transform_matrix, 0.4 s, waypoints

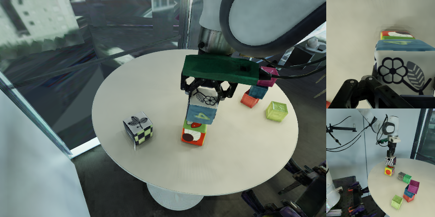R 537 152 178, 0 1 -100, 74 68 1, 73. Camera 316 435 504, 58 -37 -72, -55 -84 -1
matrix: -0.675 0.738 -0.003 0.537 0.738 0.675 0.011 0.152 0.010 0.006 -1.000 0.178; gripper: 0.073

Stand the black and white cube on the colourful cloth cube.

matrix: -0.639 0.769 -0.006 0.542 0.769 0.639 -0.005 0.155 0.000 -0.007 -1.000 0.161; gripper: 0.033
